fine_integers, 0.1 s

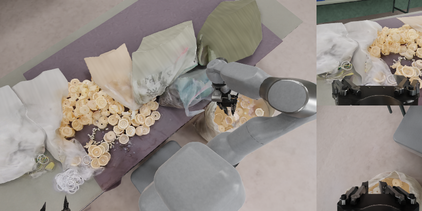R 80 -438 235, -58 -6 -81, 69 50 -53, 22. L 303 449 243, 78 -30 -56, -37 -93 -2, 88. Camera 121 6 1201, 23 -19 -95, -64 -77 0
8032,-43791,23539,-12732,-22552,4884,2221,30348,44850,24336,25901,-5110,13890,8780

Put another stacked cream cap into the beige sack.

7699,-42034,24706,-11580,-22609,5082,2287,30348,44850,24336,25901,-5110,13890,8780
